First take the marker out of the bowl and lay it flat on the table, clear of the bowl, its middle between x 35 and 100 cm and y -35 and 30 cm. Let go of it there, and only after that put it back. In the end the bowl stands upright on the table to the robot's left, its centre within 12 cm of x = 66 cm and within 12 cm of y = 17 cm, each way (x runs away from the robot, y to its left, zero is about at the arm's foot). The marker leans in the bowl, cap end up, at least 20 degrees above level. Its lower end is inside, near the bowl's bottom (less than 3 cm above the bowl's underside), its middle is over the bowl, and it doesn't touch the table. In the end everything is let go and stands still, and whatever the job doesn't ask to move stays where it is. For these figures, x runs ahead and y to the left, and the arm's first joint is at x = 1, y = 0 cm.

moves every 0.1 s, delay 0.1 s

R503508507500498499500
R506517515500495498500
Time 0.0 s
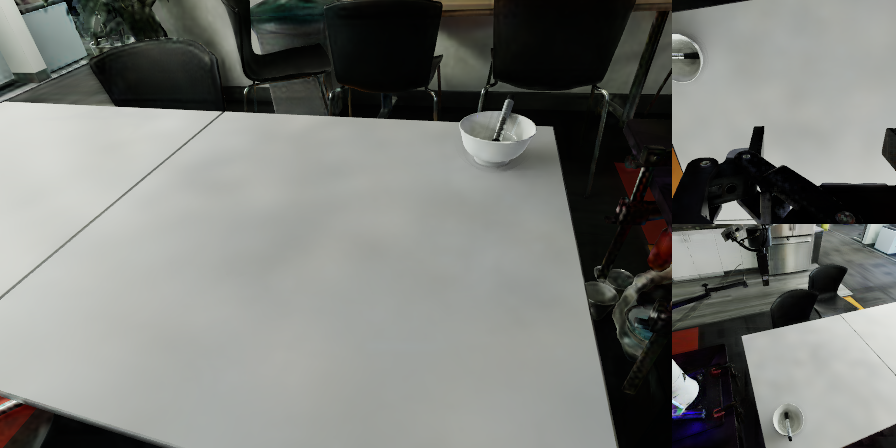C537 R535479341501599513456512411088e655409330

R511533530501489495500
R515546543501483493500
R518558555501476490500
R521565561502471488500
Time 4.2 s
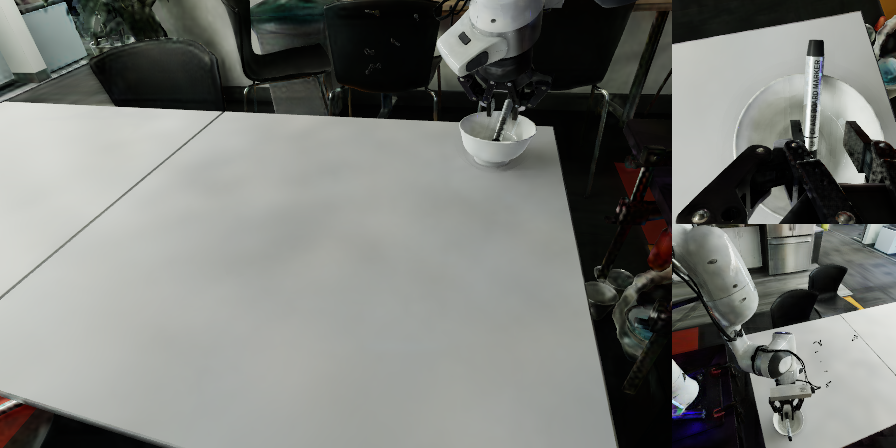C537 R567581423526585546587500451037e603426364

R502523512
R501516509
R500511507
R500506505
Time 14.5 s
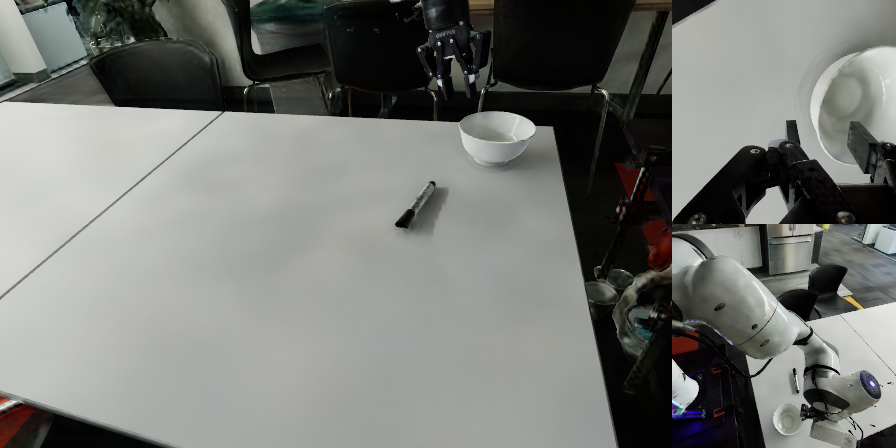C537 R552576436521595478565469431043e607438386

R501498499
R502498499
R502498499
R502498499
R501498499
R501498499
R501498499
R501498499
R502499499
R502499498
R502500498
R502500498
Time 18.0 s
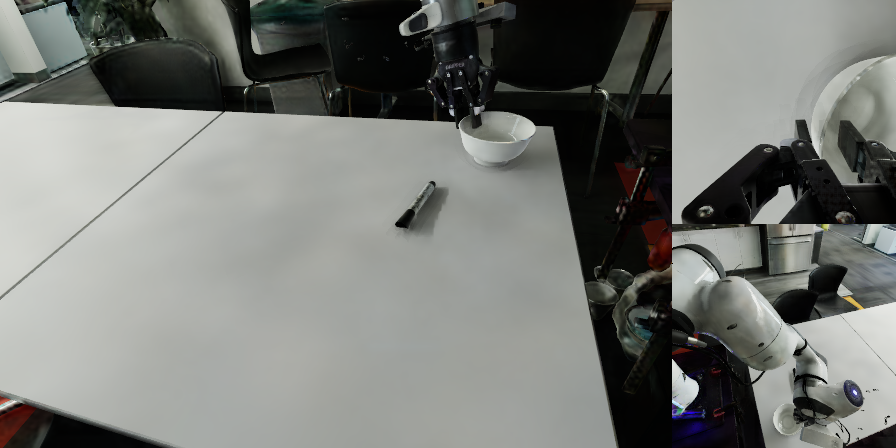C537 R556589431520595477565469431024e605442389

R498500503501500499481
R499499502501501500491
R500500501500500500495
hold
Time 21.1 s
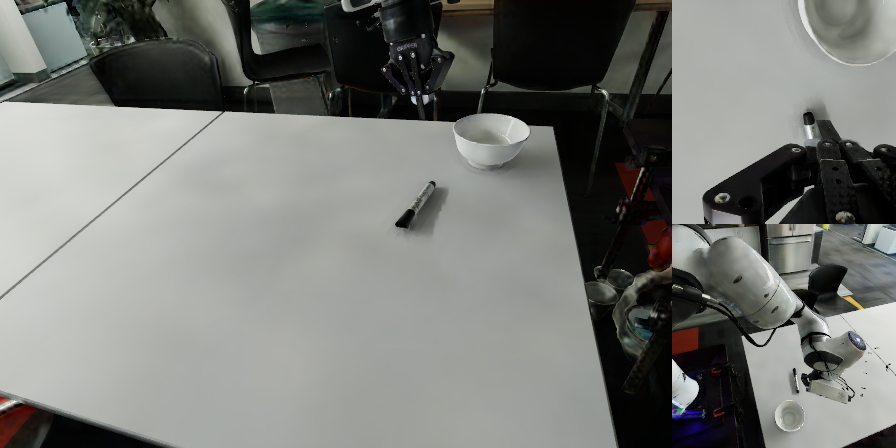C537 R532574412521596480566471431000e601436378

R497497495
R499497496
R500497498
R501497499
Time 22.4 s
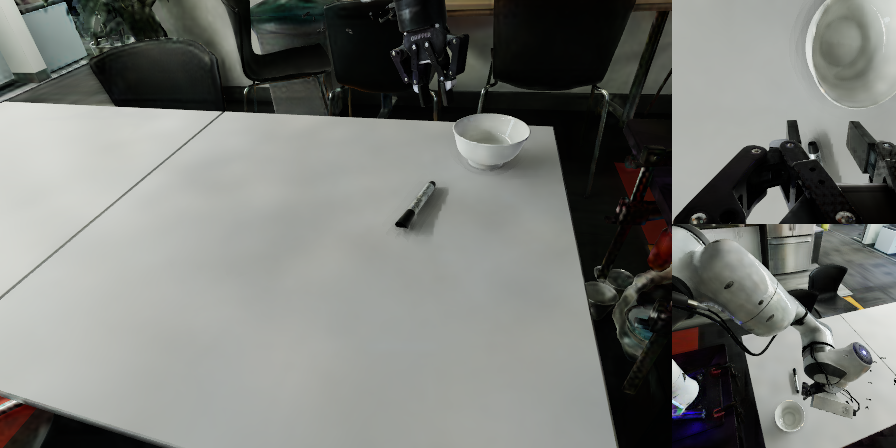C537 R542573426519596479567472431044e604436382

R527515523
R515513511
R507511505
R502509502
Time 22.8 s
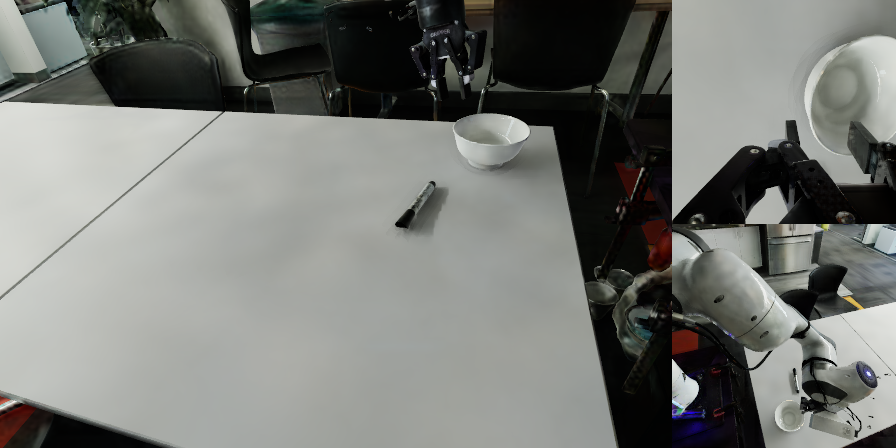C537 R548575431520595478567470431044e606437385

R501507502
R501507502
R501507502
R501507502
R500505502
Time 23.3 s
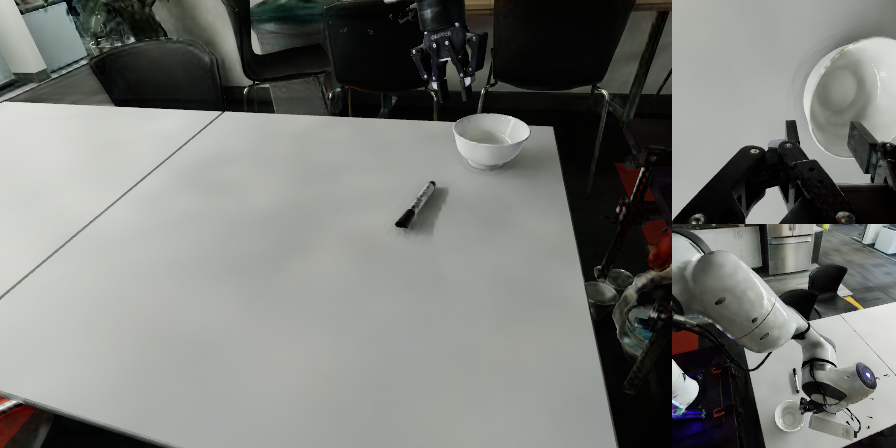C537 R549576431520595477567470432044e606437385

R499503503
R498501502
R499500502
hold
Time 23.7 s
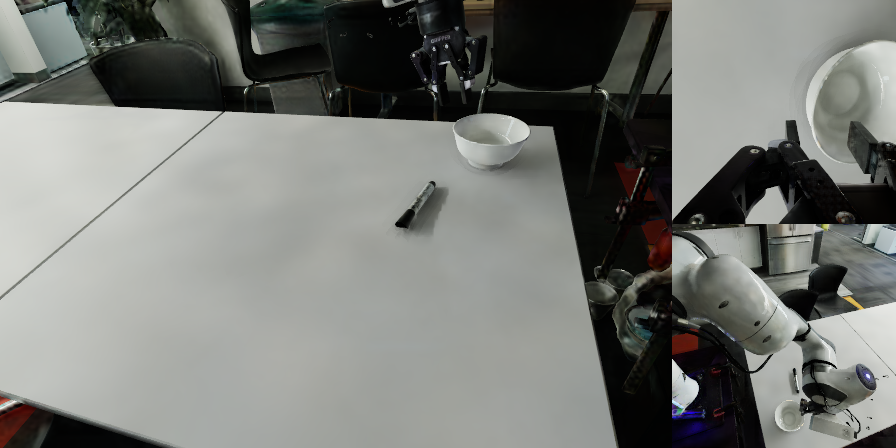C537 R549577431521595478567470432044e606438386

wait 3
R502508497
R503517495
R505525493
R507531491
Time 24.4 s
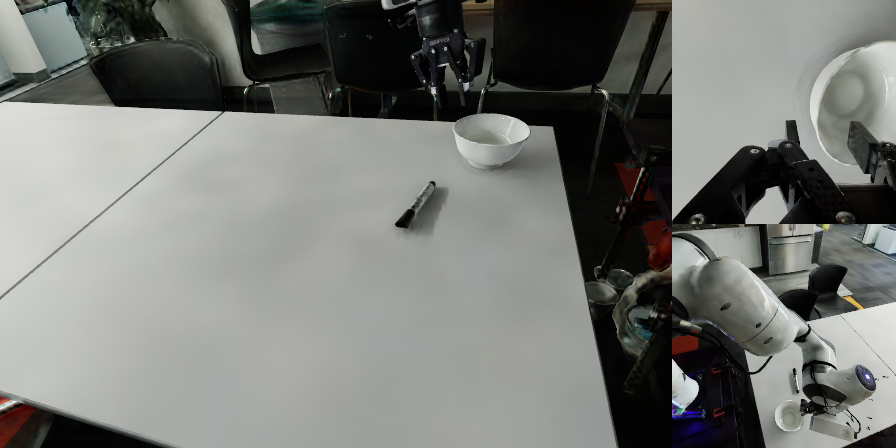C537 R549579431520595478567470432044e605439386

R508529491
R508525492
R508517494
R507511496
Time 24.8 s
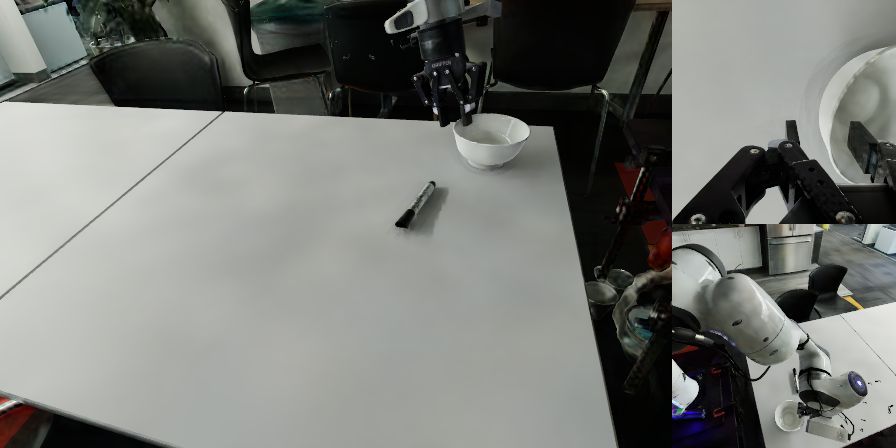C537 R550589429520595477568470433044e603443389

R506505497
R506501498
R505500498
R505499498
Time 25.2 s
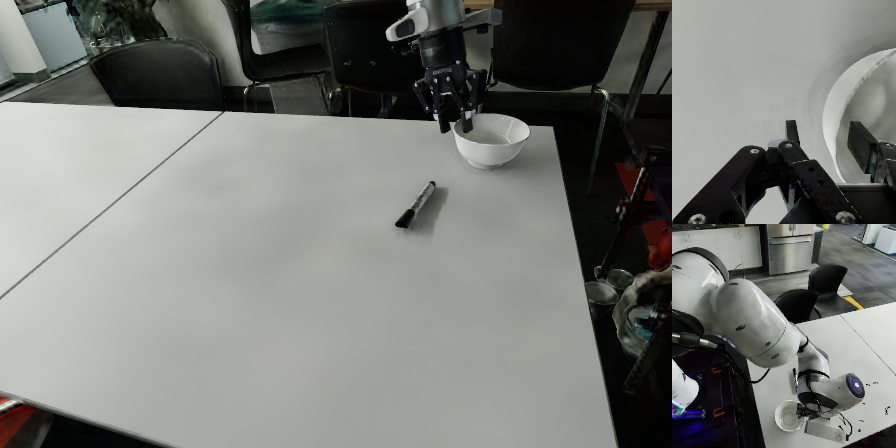C537 R550590429520595478567470433044e603444389

R505499498
R506499498
R505499498500500499460
R504498498500500499460
R503497498500500500460
R501497499500500500470
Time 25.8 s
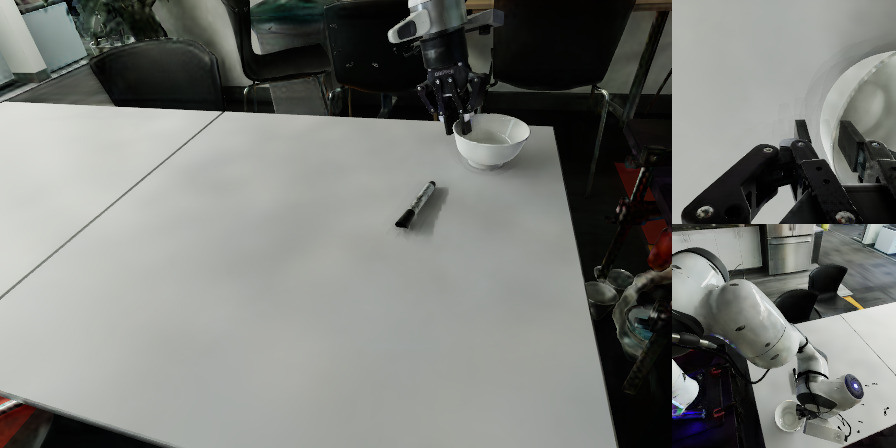C537 R551591429521595477567469432019e603444389

R501497499500500500480
R501497499500500500491
R500498499500500500495
R500499499500500500495
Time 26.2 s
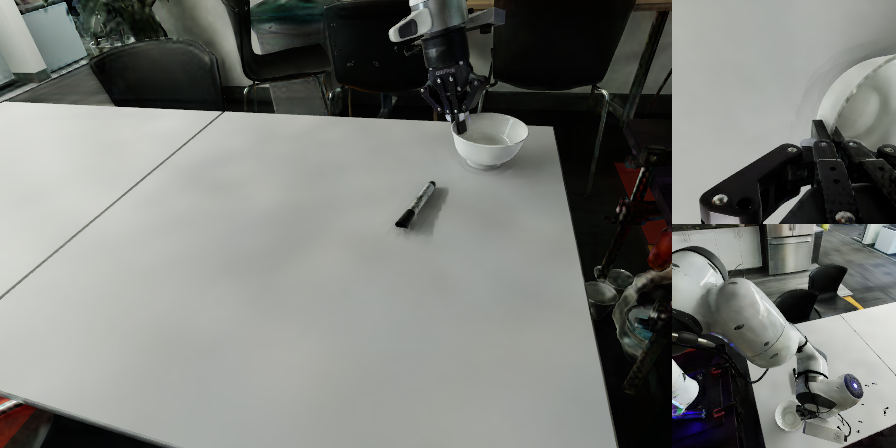C537 R551590429521595478567469432004e603443389

R499499500500500500495
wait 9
R500493499
R499486499
R495474494
R492464487
R481459472
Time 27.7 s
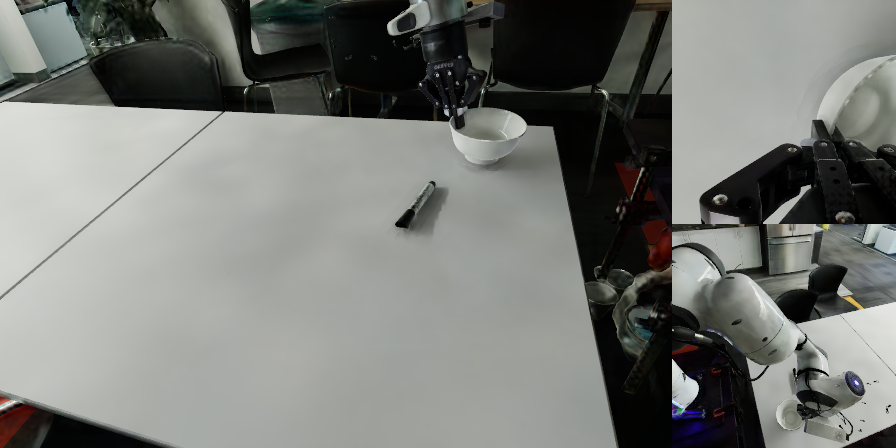C537 R550585429520596479567471432004e604441387

R470458459
R458464445
R451470437
R448478433
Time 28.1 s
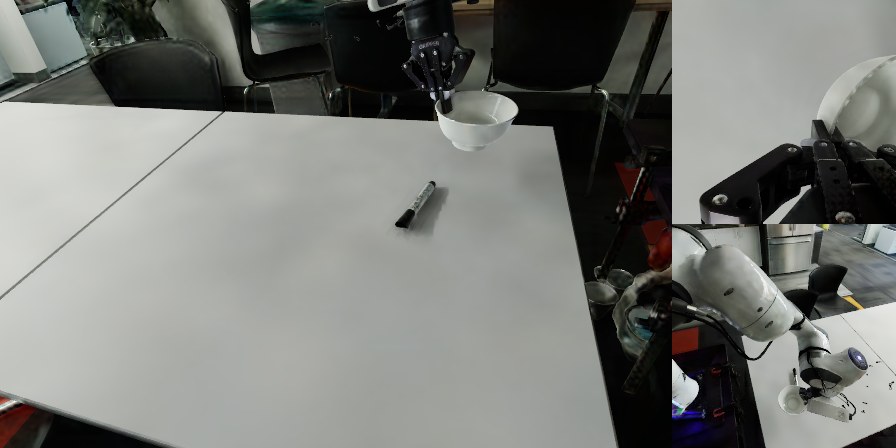C537 R540575419520596480568471432004e603436381

R447484433
R445490436
R443493439497501499496
R440497441497501499496
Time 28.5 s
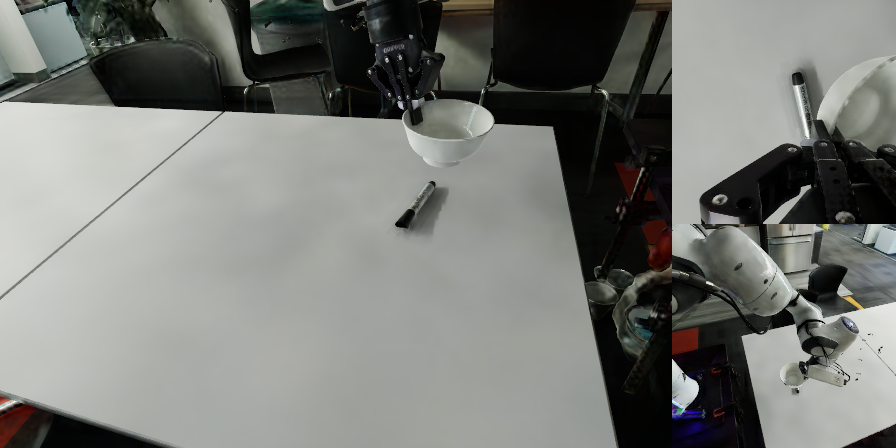C537 R524570399520596481568472432004e599435373

R437502441497502499496
R436509441496502499496
R435514441496502499496
R437520445496502499496
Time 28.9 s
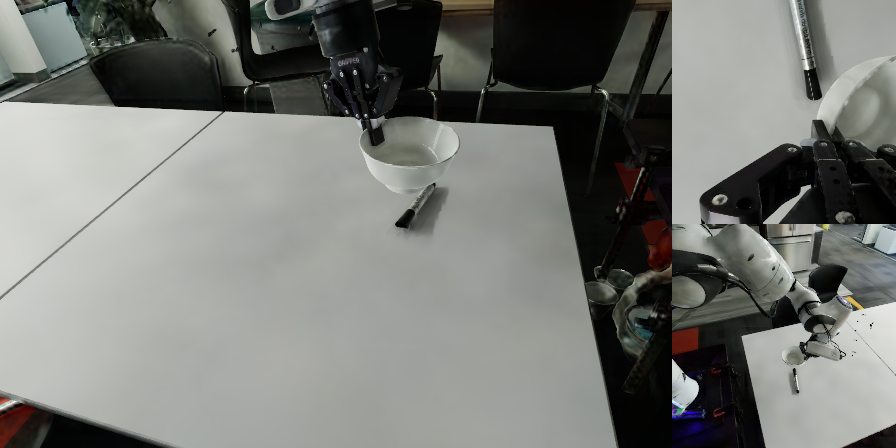C537 R508568380520596482568473432004e592438368

R440523449496502499496
R446528457496501498496
R452532463496501498496
R461537474496501498496
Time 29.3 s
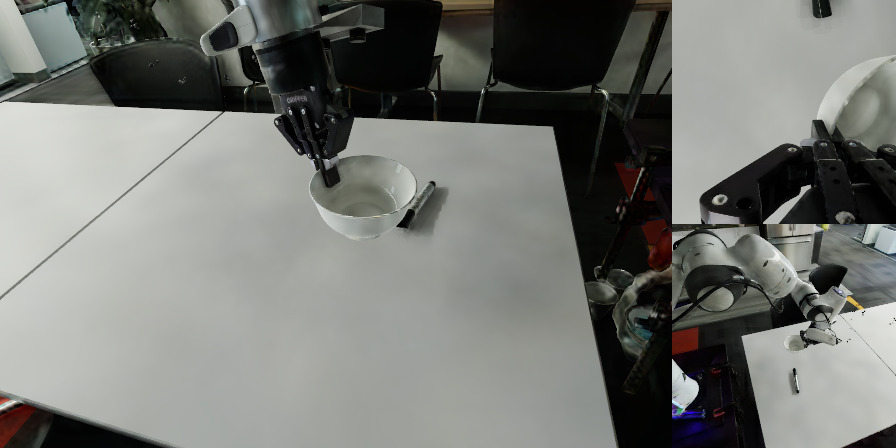C537 R493573362520596481568473432004e582447363

R468541483497502498496
R478540493497502498496
R485538500
R489530505
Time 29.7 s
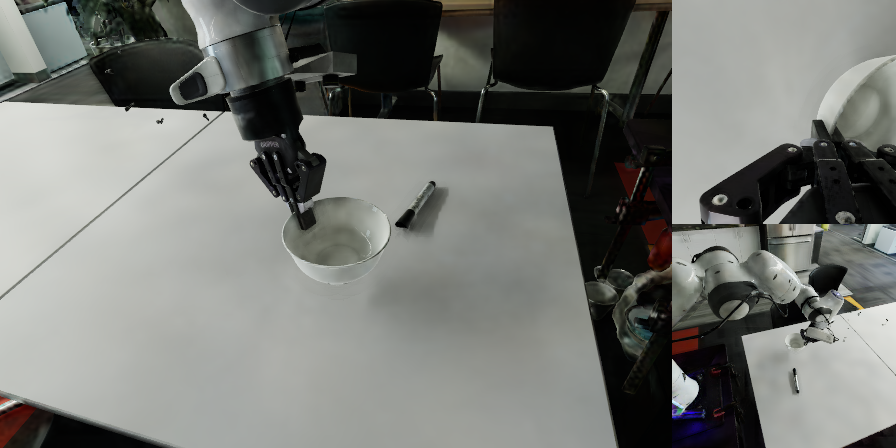C537 R486583355520596479568471432004e576457361

R491523507
R492515507
R493510506
R494507505
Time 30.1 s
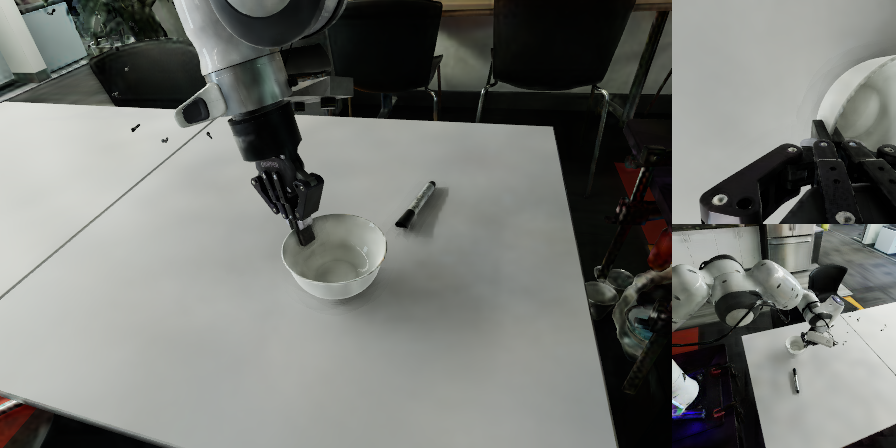C537 R485588355521595478567470432004e574463362

R494506505
R495507505
R496506504
R498505502
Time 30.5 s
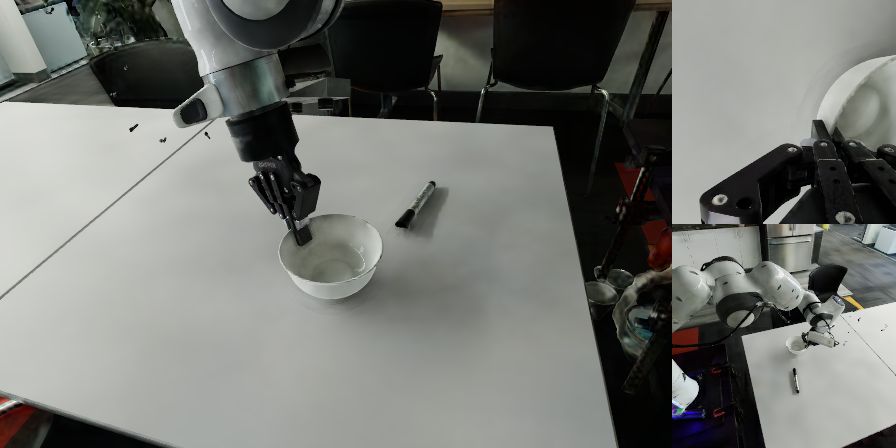C537 R484589356521595478567470432004e573464362

R499503501
hold
hold
R501499499
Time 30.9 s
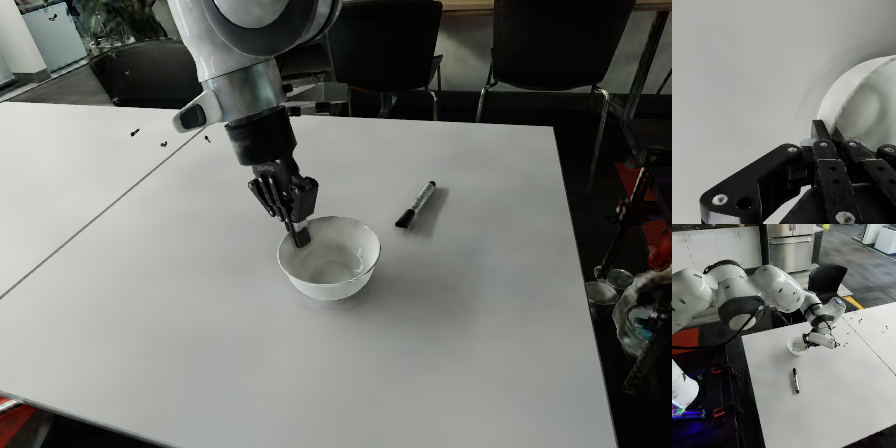C537 R483590357521595478567469432004e572466363

R501499498
R501499498
R501499499
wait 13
R501499499500500500534
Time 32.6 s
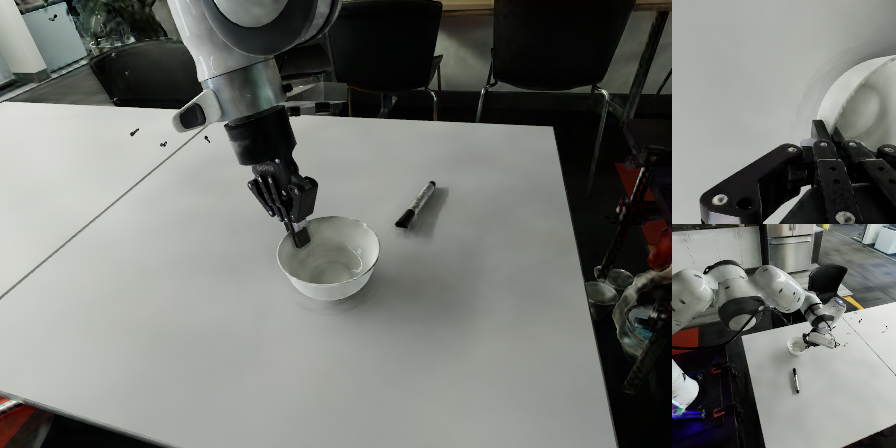C537 R483590356521595477567469432004e573466363

R501499499501500500534
R501498500501500500532
R501499501501499500522
R499488503501499500512
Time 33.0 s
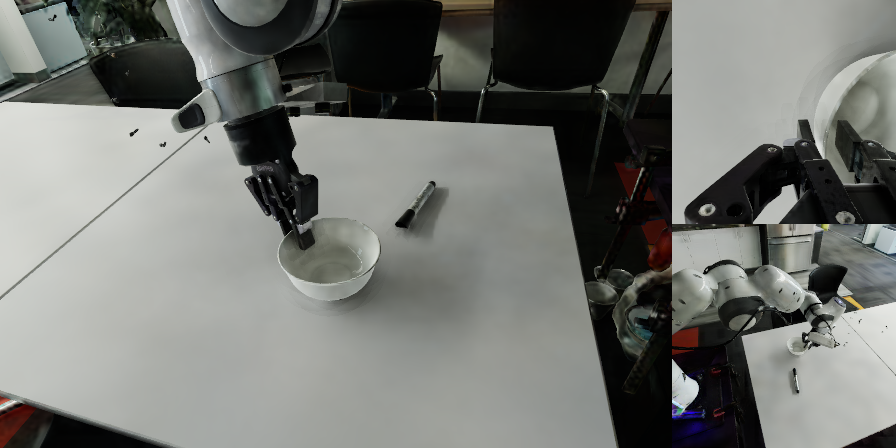C537 R483590356521595477567469432035e573465363

R497478505
R496457511
R495440515501499501500
R519448527503495505500
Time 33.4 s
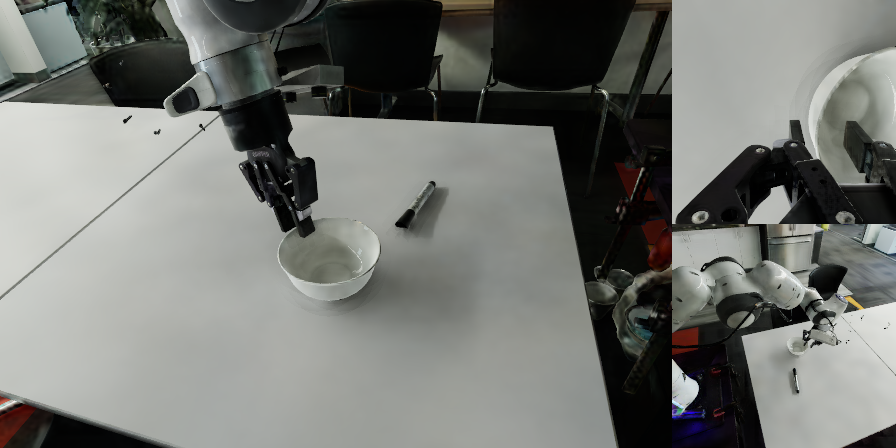C537 R482583358521595478567470432038e574462363

R544462537505492508500
R571485543508487511531
R587501544510484513531
R595511540511483513529
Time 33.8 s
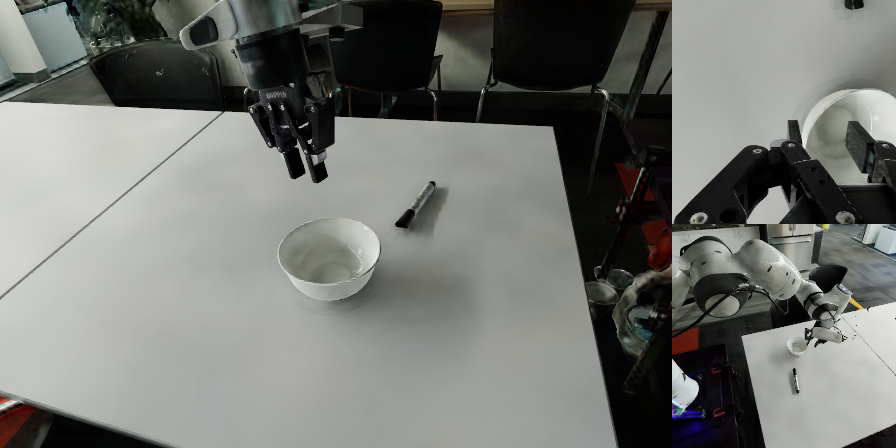C537 R489571370515598486573480435046e583447365

R601518534510483512519
R592524526508485510508
R575524524507488509500
R548520519505491507500
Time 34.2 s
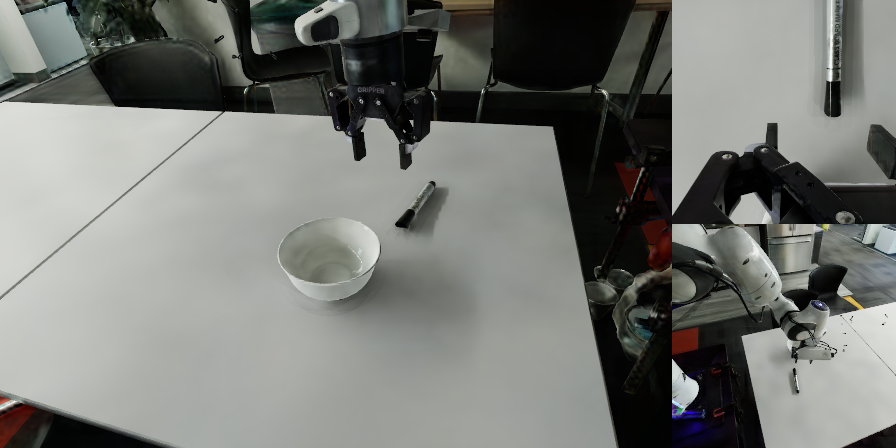C537 R515578381506600496583493445070e596433367

R527518514503494506500
R509510508502496504500
R498504506502497504500
R492500505501497503500
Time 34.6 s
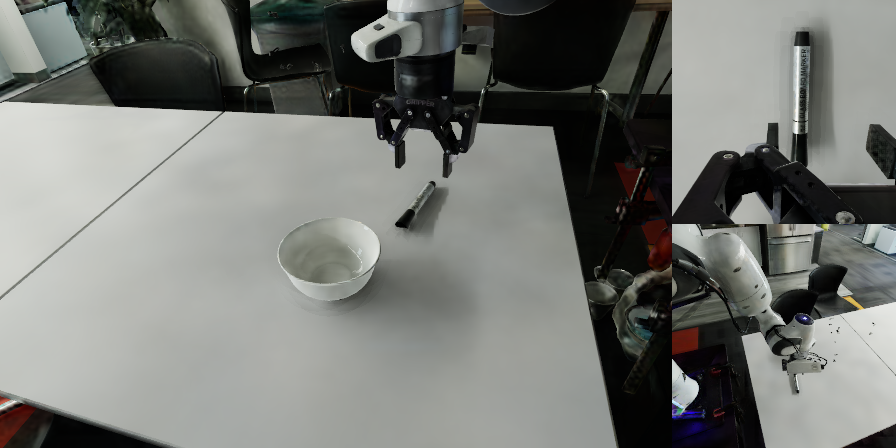C537 R527584385503600499586497448069e599431368

R490499505501498503500
R490499505501498503500
R490499505501498503500
R492499505501498503500
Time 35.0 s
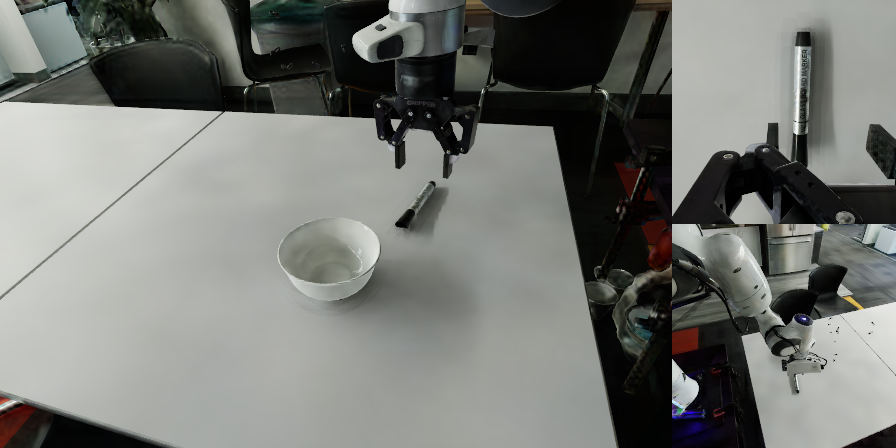C537 R527584385502600499586498449069e599431368

R494500504
R496500502
R497501500
R498501499
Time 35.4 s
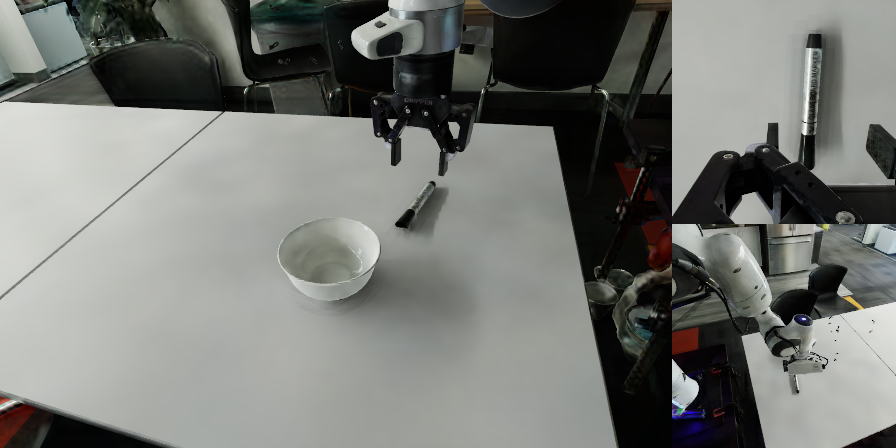C537 R526583386500600500587500450069e599431368

R498501499
hold
hold
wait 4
R500512500500501499475
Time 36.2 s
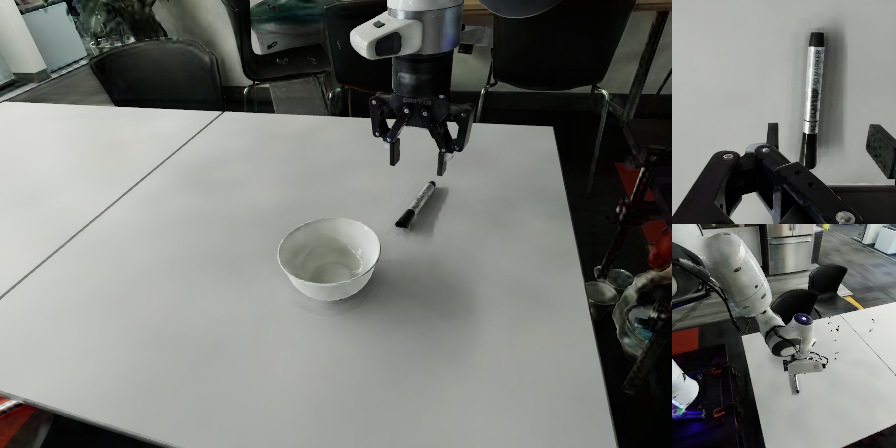C537 R525583386500600501587501451069e599431368

R499522500500501499475
R499532500500501500478
R497539500500501500488
R497538500
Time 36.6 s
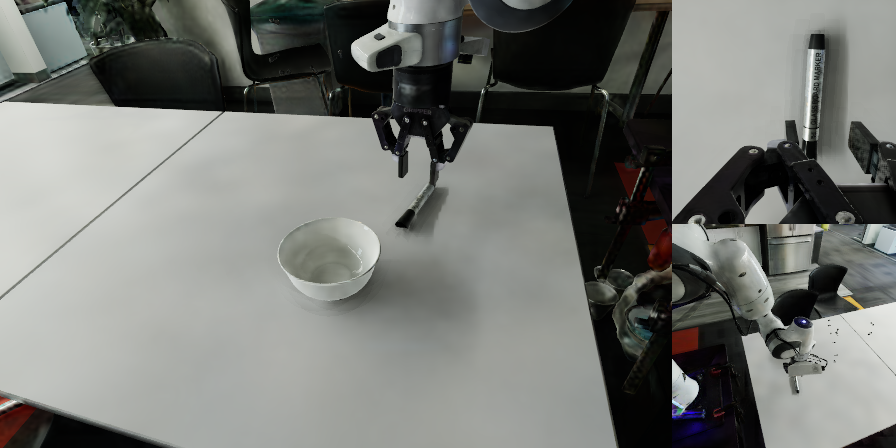C537 R526589386500600500587500450043e596434369

R497534501
R496526502
R496518502
R496510502
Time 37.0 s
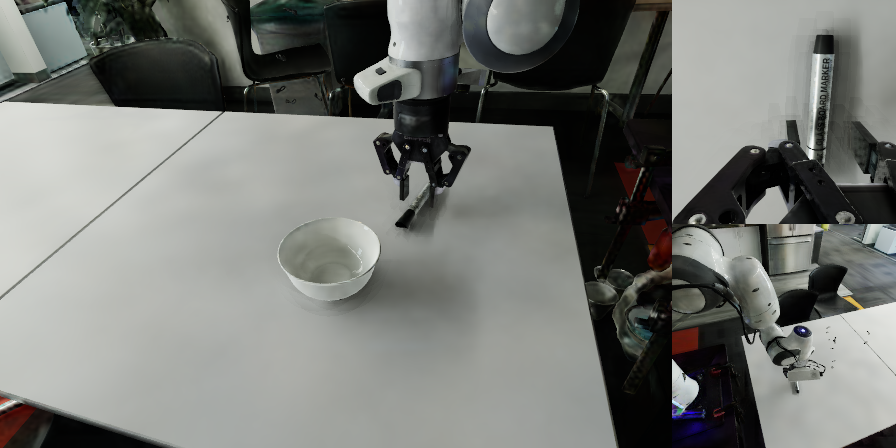C537 R526598386501600499587499450043e591440371

R496505501
R497502501
R498501501
hold
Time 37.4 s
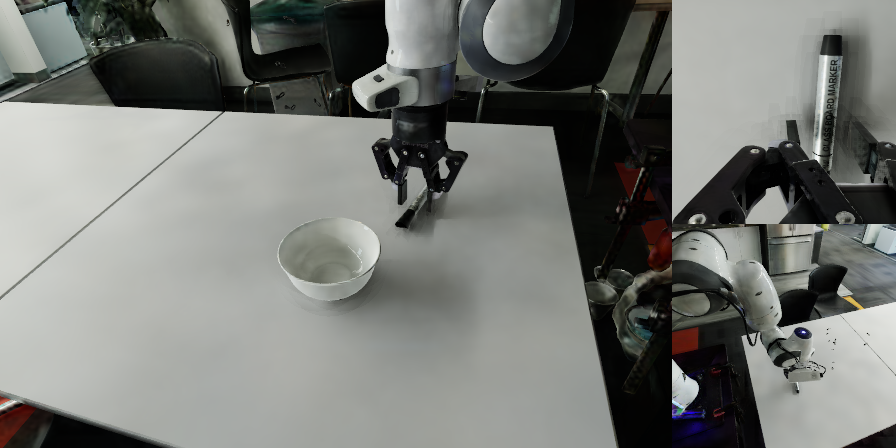C537 R525599386501600499587499450043e590441371

hold
R499501500501501500460
R499501500500500500460
R499501500500500500460
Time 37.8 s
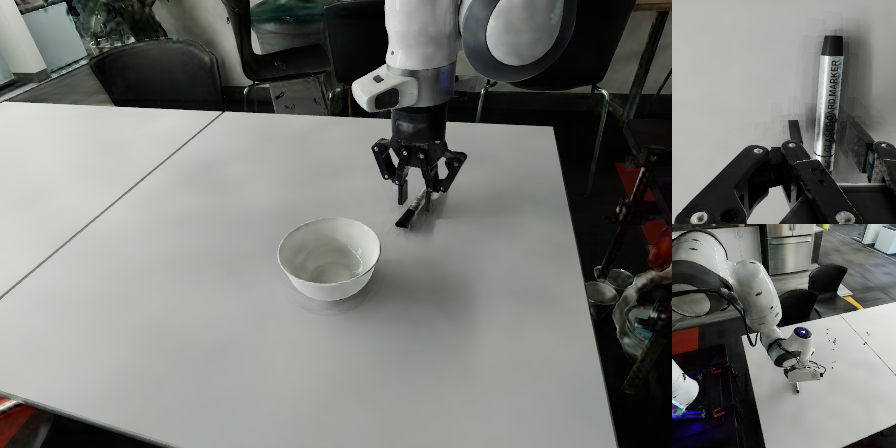C537 R525599386500600500587500450035e590441371

R500501500500500500470
R500500500500500500480
R500500500500500500485
R500500500500500500485
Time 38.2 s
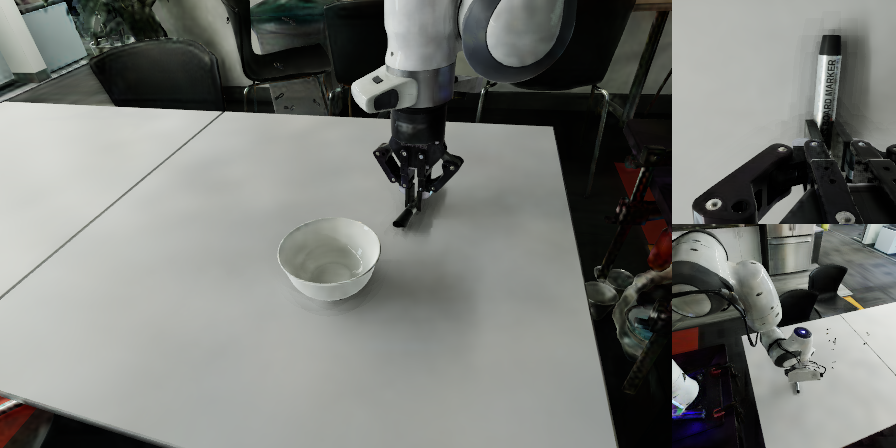C537 R525599386500600500587500450014e590442371

R500500500500500500485
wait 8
R500491499
R500482499
R498463496499500501490
R496446492
R491428480494500502490
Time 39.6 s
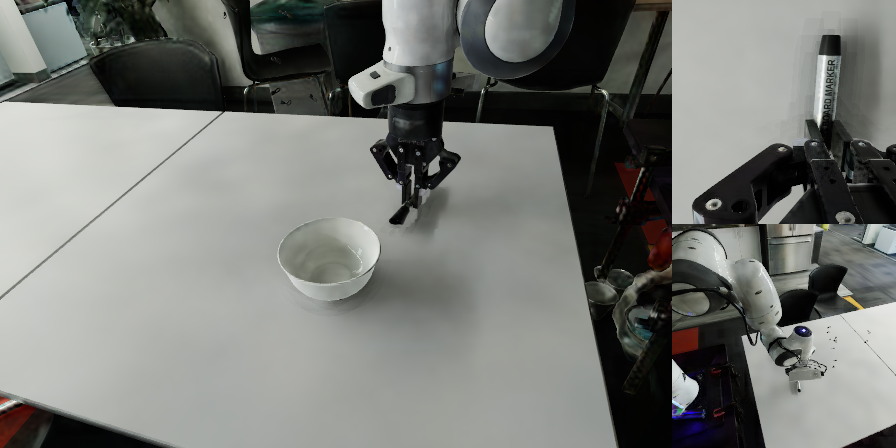C537 R522595386498600501587502450014e593439371

R488417469489500504490
R482417456484499506490
R479422449481498508490
R474436441479498510490
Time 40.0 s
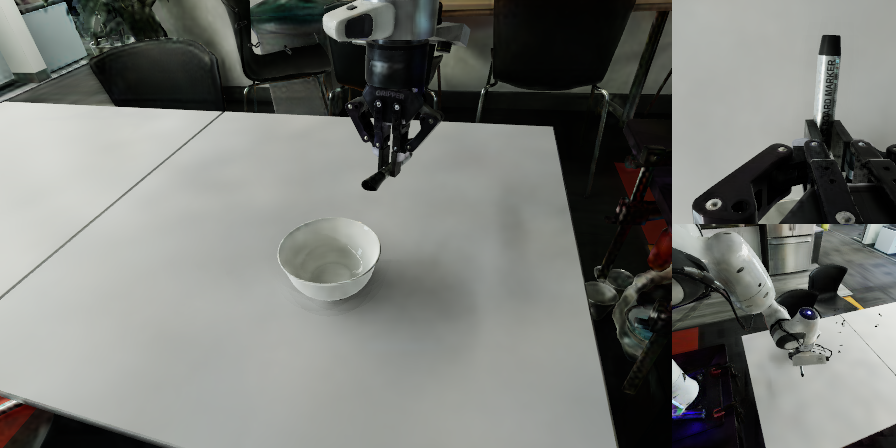C537 R513576377492599490585502448014e600431370

R469448436477497511490
R465470433478497511490
R460487433479497510490
R461509442482497509490
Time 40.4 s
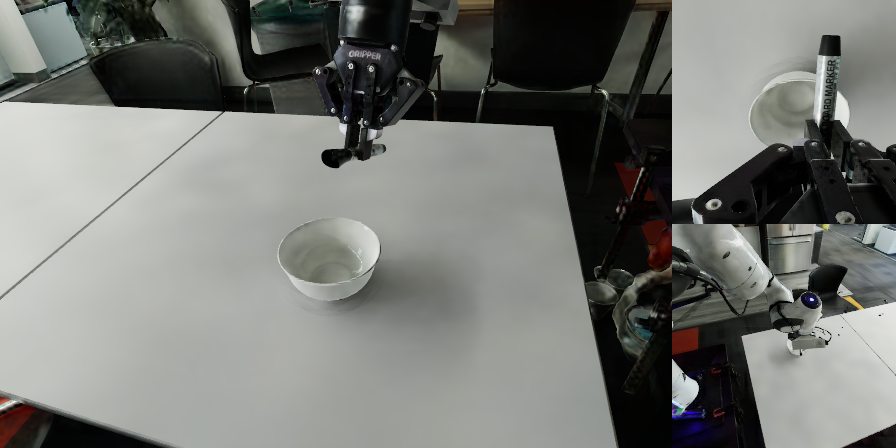C537 R502561359481594471585501448014e605428371

R462526452484498508490
R470533467488498506490
R477533477492499504490
R483520487495499503490
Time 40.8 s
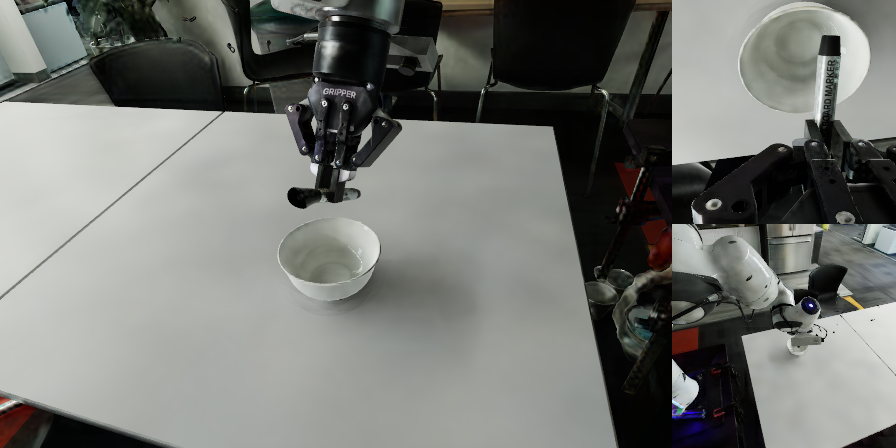C537 R493569344476588458586499449014e598437377

R488509494497498503490
R492499498499498503490
R494495501500498503490
R496494500
